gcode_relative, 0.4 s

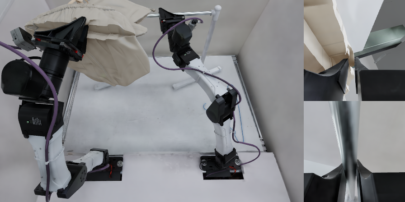R 562 -3 482, 96 10 25, 25 -1 -97, 15. L 221 221 678, 90 -25 36, -35 11 93, 9. Camera -161 47 956, 49 0 -87, -1 -100 -1

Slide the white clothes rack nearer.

T1 G91 G1 X-34.7 Y30.5 Z3.6 A0.1 B-0.7 C-1.8 S12.9
T2 G91 G1 X5.9 Y-1.0 Z-4.0 A0.1 B1.0 C-0.2 S0.0
